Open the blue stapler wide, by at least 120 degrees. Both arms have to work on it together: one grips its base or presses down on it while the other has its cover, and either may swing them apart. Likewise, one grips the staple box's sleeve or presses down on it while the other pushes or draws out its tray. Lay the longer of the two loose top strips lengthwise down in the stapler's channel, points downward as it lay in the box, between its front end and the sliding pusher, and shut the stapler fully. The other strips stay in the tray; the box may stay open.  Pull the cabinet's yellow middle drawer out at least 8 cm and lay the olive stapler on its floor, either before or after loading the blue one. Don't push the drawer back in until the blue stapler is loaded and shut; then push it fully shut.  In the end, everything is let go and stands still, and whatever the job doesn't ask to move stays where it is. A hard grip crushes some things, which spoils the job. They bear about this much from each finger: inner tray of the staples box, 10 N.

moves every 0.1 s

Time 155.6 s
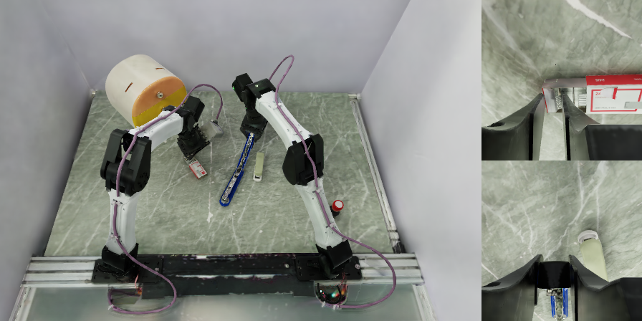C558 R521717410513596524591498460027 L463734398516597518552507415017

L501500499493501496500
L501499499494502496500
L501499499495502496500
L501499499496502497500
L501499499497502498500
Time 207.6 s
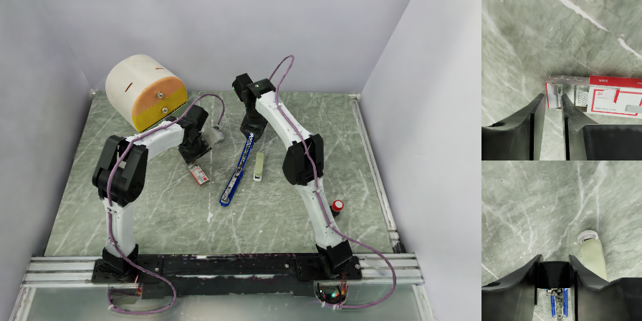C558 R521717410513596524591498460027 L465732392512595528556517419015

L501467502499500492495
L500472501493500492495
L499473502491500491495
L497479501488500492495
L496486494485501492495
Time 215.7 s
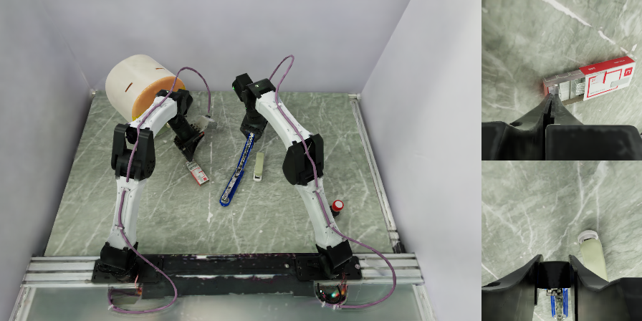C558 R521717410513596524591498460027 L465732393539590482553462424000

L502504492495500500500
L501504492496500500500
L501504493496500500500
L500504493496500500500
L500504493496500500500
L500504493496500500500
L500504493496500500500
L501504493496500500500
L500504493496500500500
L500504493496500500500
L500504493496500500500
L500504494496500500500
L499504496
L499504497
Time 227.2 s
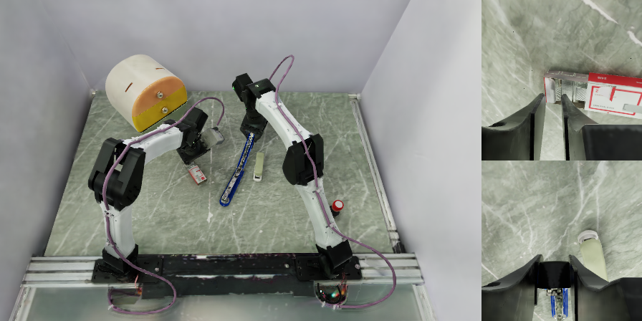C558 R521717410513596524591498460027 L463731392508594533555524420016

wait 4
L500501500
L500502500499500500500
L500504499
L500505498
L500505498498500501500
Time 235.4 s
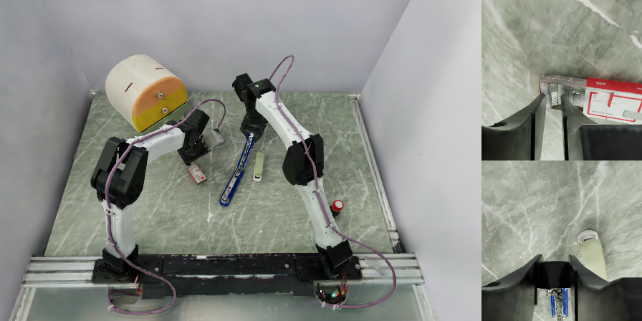C558 R521717410513596524591498460027 L463733393506594533555524420015

L500492500
L500492500
L501493499
L501493499
L501493500
L500493501
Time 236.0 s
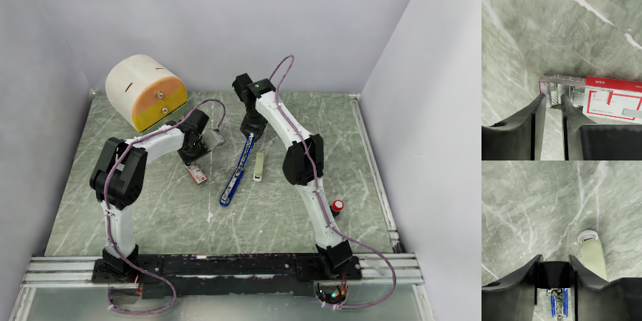C558 R521717410513596524591498460027 L464733392507594533555523420015

L499494502
L499496502
L498498501
L498500501
L498500501
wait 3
L499501500499499501500
L499503500
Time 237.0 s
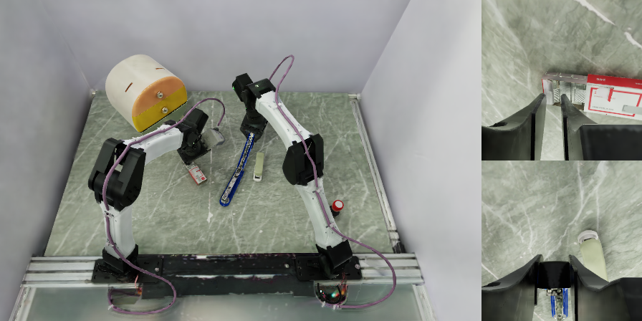C558 R521717410513596524591498460027 L463732392508594533555524420015

L499504500
L500505501499500501500
L500507500
L500508500498500501500
L500509500
L499511499497500502500
L499511499497500502500
L499512499497499502500
L499512500497500502500
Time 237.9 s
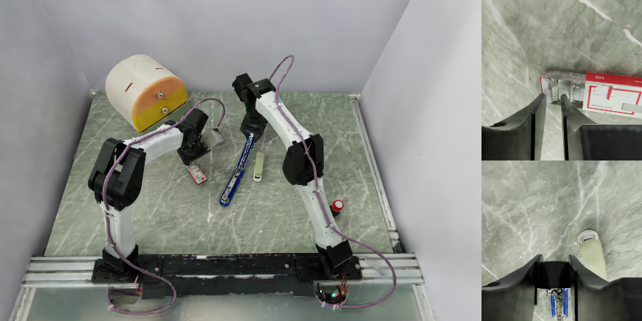C558 R521717410513596524591498460027 L463732391508594532555523420015

L500512500497500502500
L500512500497500502500
L500512500
L500509501
L501506501
L501506501
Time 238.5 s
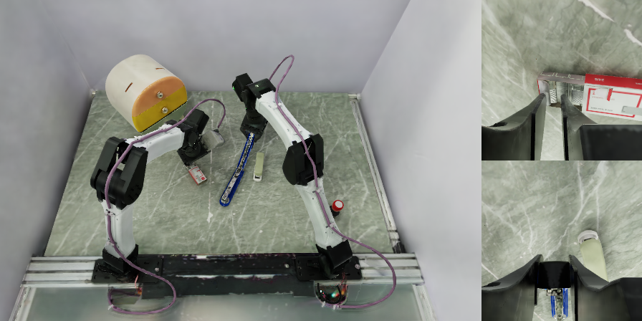C558 R521717410513596524591498460027 L463733391507595530554522419015

L501506501
L501506501
L501506501
L501506500
L501506500
L501506500
L501506500
L501506500
L501505500
L501505500
L501503500501500499500
L501500501
L502498502502500499500
L502496502503500498500
L502493502503500498500
L502491503504500498500
L503489503504500498500
L503487504505500497500
L502487504502500495500
L501487504499500494500
L501487504499500494500
L501487504500500495500
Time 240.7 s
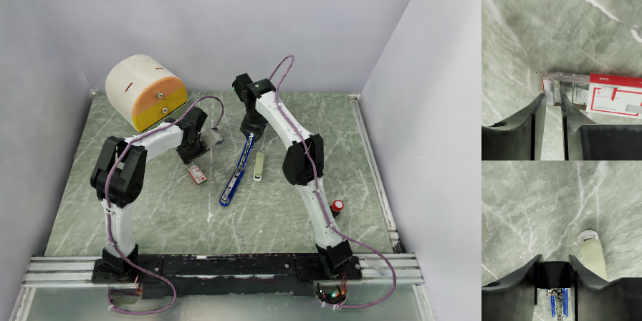C558 R521717410513596524591498460027 L462733392508595530556521420015

L503491501500500496500
L504493499500501497500
L504494499
L504494499500501498500
L504494499
L504493500
L504493500
L504493500
L504493500
L504493500
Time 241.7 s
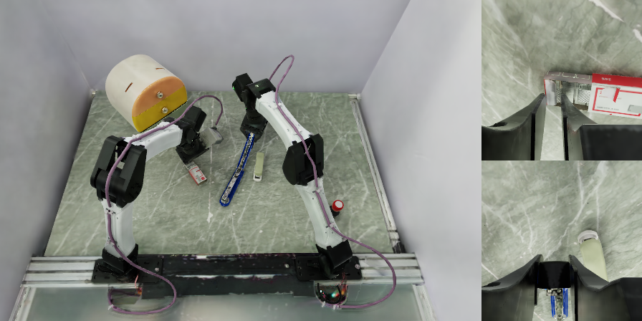C558 R521717410513596524591498460027 L462733392508595529556520420015

L503493500
L503494500
L502494501
L501494501
L500494502
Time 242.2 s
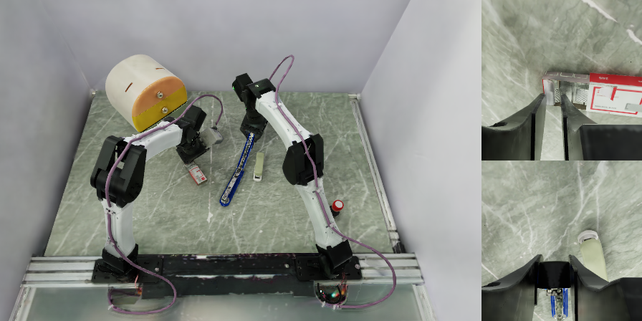C558 R521717410513596524591498460027 L463733392510596528556518419015

L500495502
L500495502
L500495502
L500495502
L500496501
L500497501
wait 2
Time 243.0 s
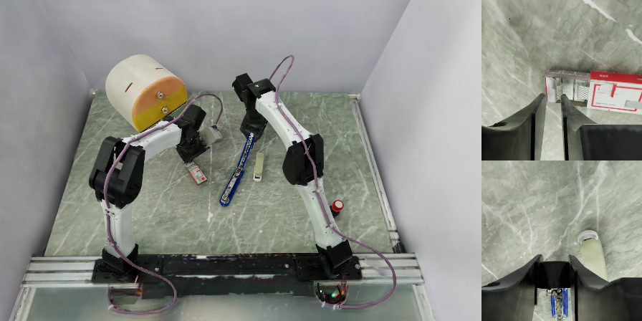C558 R521717410513596524591498460027 L463731392510595529556519419015

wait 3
L500501499499500500500
L500502499
L500503499
L500505498
L500506498498500500500
L500506498
L500506498
L500506498
L500506498
L500506498
L500505498
L500505498
L500505498
L500505499
L499505499
L499503499
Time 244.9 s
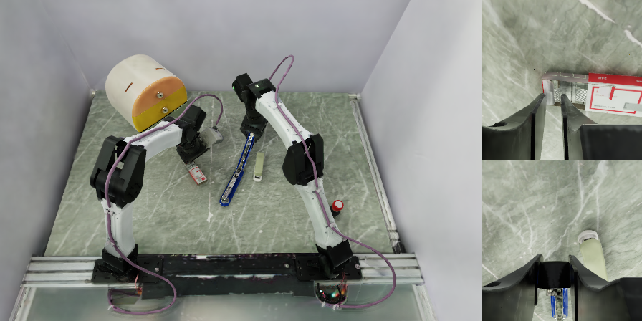C558 R521717410513596524591498460027 L463732392510596528556517419015

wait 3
L500500500
L500501500
L500502499499500501500
L499503499
L499504499
L499504499
L499505499
L499506499498500501500
L499507499
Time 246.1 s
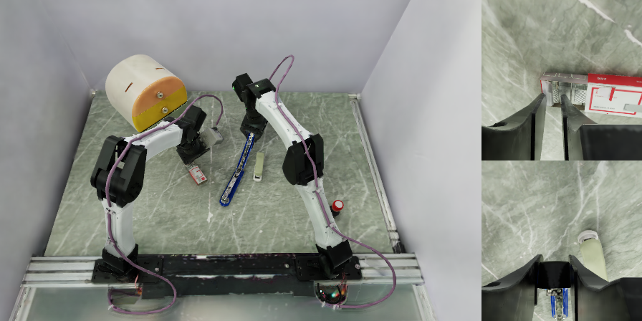C558 R521717410513596524591498460027 L463733392510596527556517419015

L499508498
L499508498
L499508498
L499508498
L499508498
L499508498
L499508498
L499508498
L499508498
L499508498
L499508498
L499506498
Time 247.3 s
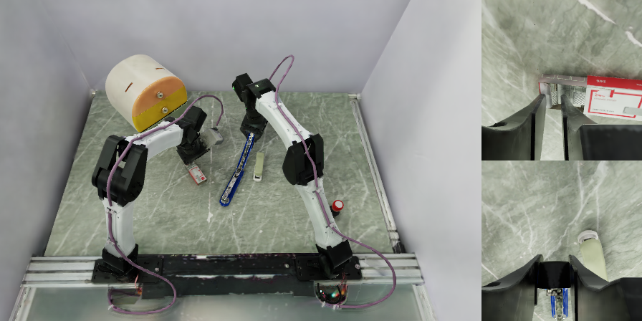C558 R521717410513596524591498460027 L463734392510596527556517419015

L499505498
L499505498
L499505498
L499505498
L499505498
L499505498
L499505498
L499505498
L499505498
L498505499
L498505499499500501500
L498505499499500501495
L498505499499500501495
L498505499
L499505498
L499505498
L498505498
L498505498
L499505498
L499505498
L499505498
L498505498
L498505498499500501495
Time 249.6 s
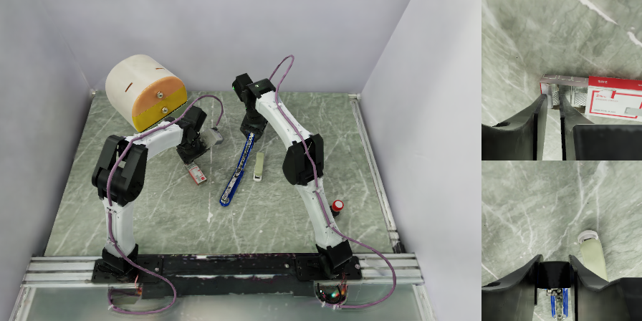C558 R521717410513596524591498460027 L463734392510596527555517419012

L499505498499500501495
L498505498499500501495
L498505498499500501507
L499505498
L499505498
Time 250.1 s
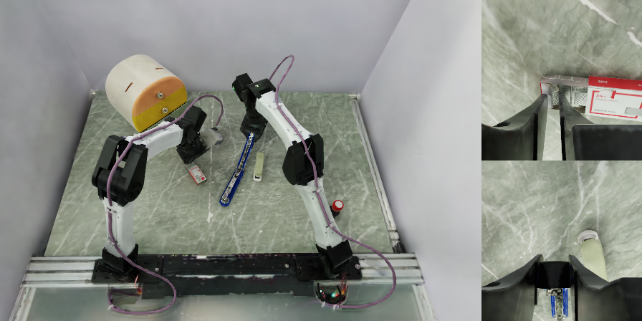C558 R521717410513596524591498460027 L463734392510596527555517419011

L499505498
L499505498
L499505498
L498505498
L498505498
L498505498
L499505498
L499505498
L498505498
L498505498
L498505498
L499505498
L499504499
L498502499
L499501499500499501500
L499500500
L499499500
L499498500501500501500
L499496500
L500495500
L500494500501500500500
L500493500
L500492501502499499500
L501490500
L501489500
L501488500
L501489500
L501489500
L501489500
L501489501
L501489500
L501489500
L501489501
L500490501
L500491502
L501493503
L501496502
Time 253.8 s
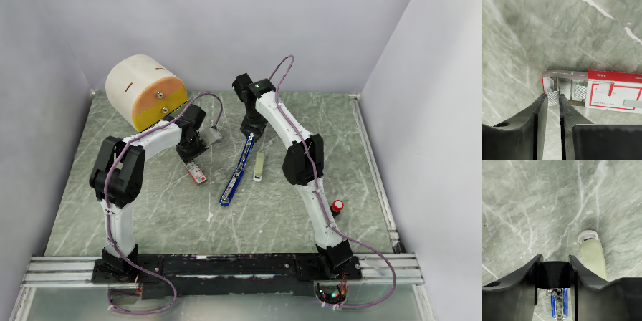C558 R521717410513596524591498460027 L463731392510595528556518419011

L501499502
L500500502
L500499502
L500500502
L501499502
L501500502
L501500502
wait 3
L502498501501501499500
L503496502502501498500
L503495502499501496500
L503495502497501495500
L504495501494501494500
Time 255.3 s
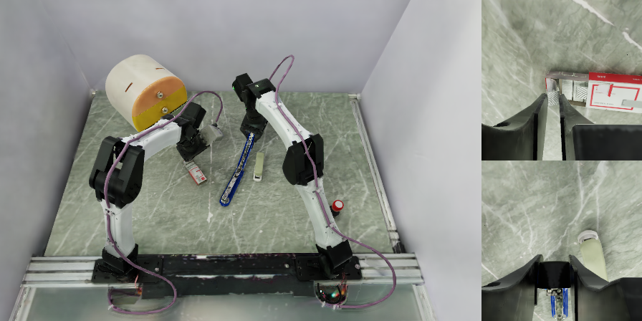C558 R521717410513596524591498460027 L464729393513595529556517419011

L502498499491501494500
L500504495488501495500
L499511491486501496500
L499518487486501498500
L498521486487502499500
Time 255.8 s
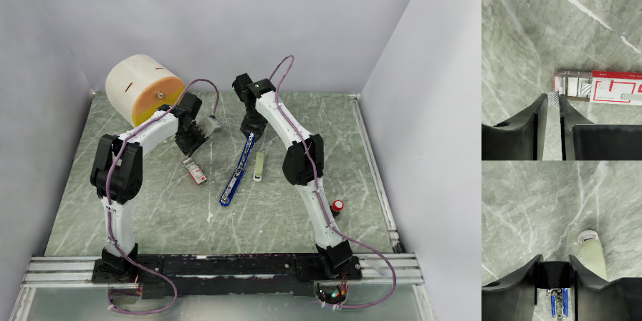C558 R521717410513596524591498460027 L464726395518595524558509419012

L499521487490502500500
L499520490491502500500
L499518491493501500500
L499518492493501500500
L499516492494501500500
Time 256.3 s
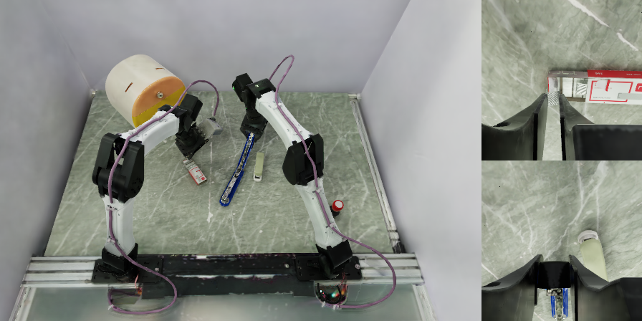C558 R521717410513596524591498460027 L464727394518596521558506419012

L499516492494501500500
L499516493494501500500
L499516493494501500500
L499516493494501500500
L499514493494501500500
L499508494496501500500
L499503496
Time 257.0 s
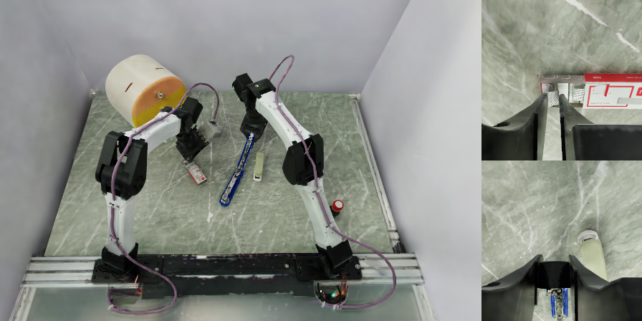C558 R521717410513596524591498460027 L464731393518597516558502419012

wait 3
L499500498
L499500498
L499501497499500500500
L499503497
L499505497
L499506496498500501500
L499507496
L499508496
L499509496497500501500
L499510495497500501500
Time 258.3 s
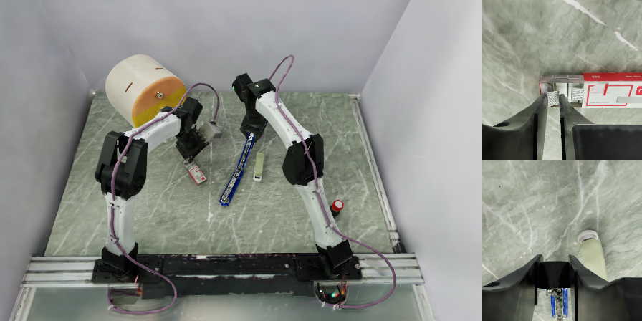C558 R521717410513596524591498460027 L464732392519597515557501418012

L499510495497500501500
L499509496497500501500
L499508496
L499508496
L499507496498500501514
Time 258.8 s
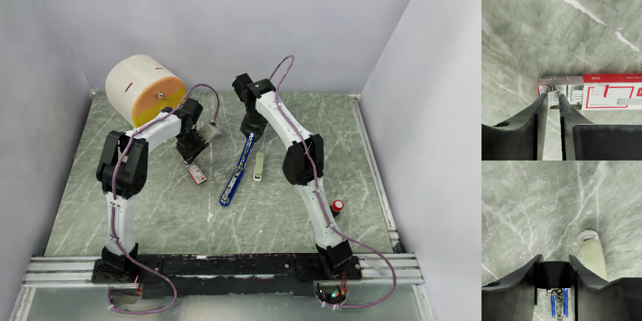C558 R521717410513596524591498460027 L464733392518597514557501418012

L499506497498500501505
L499506497
L499506497498500501494
L499503498
hold
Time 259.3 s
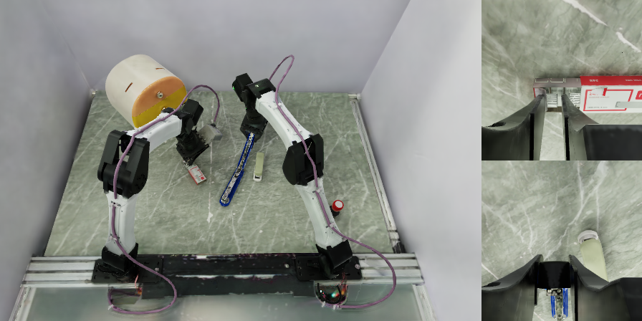C558 R521717410513596524591498460027 L464734392518598512557500418016

hold
hold
L500501499
L500501498
L499501498
L500501499
L500501499
L500501499
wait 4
L498501500
L498501502501500501500
L498501502
L498501501
L498501501
L498501501
L498501501
L498501501501500501495
L498501501501500501495
L499501501501500501495
hold
hold
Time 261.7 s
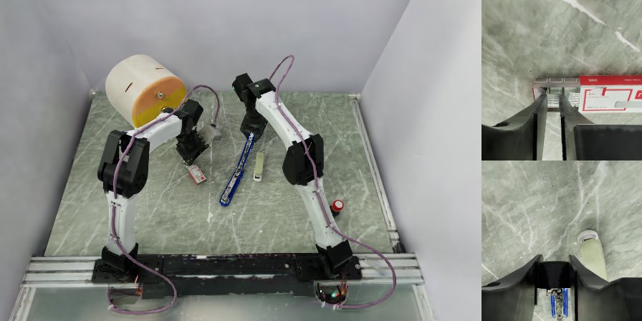C558 R521717410513596524591498460027 L464734391518598512557499418012

L499501501
L499501501501500501495
L498501501501500501495
L498501502501500501495
L498501502501500501507
hold
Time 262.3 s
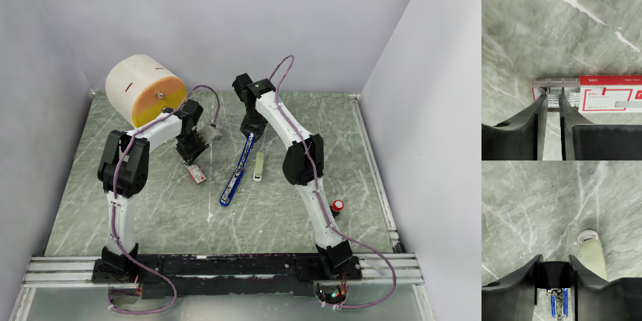C558 R521717410513596524591498460027 L464734391518598512557499418011

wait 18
L499498502
L500496502502500500500
L500491503503500500500
L500487504504500499500
L501478506507500498500
L502469507509500497500
L513466498510495496500
L525464489510491494500
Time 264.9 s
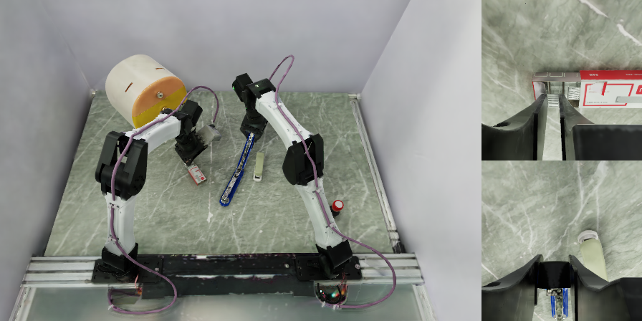C558 R521717410513596524591498460027 L463733390516598514558502419012

L535464484510487493500
L545463483511485491500
L548465484511483490500
L545467484511481490500
L543467484511479489500
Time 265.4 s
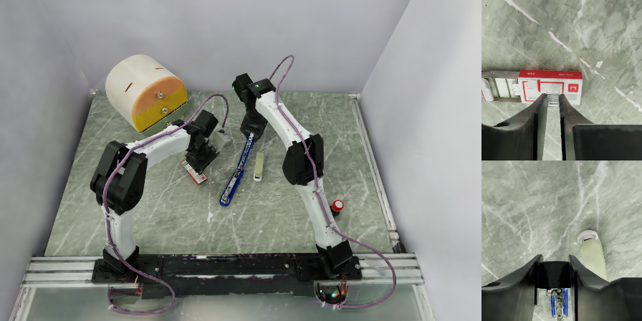C558 R521717410513596524591498460027 L476728378516597520568504427012

L544466484511479489500
L544466484511479488500
L545466485511479488500
L543467485510480488500
L539468487509481489500
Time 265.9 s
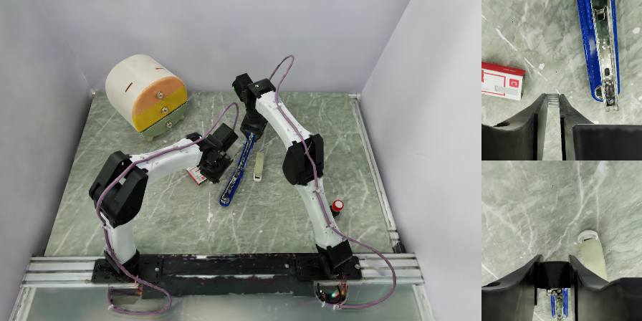C558 R521717410513596524591498460027 L489725368515595529581505441012

L533470491509483489500
L527476497508485490500
L524481502508488490500
L522484505508490490500
L521487506508492491500
